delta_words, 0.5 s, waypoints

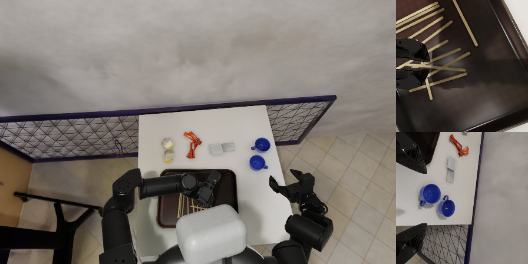R 358 1071 319, -22 59 78, 96 -1 28, 92. L 14 1283 215, 0 100 0, 87 0 -48, 9. Camera 1316, -1 90 44, 100 1 0

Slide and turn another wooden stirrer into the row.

L right 4 down 4 cw 2 close 1
